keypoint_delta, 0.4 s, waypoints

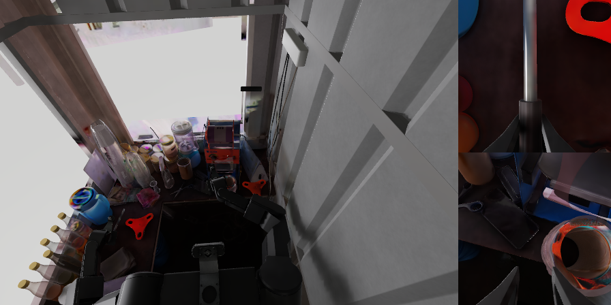R -102 1010 667, -17 81 57, 95 -2 32, 31. L -670 1136 407, -20 93 31, 97 23 -4, 18. Camera 1188, -2 75 67, 100 3 0

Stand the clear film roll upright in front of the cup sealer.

R500501499495499500504499502 L501520498489495505523505503
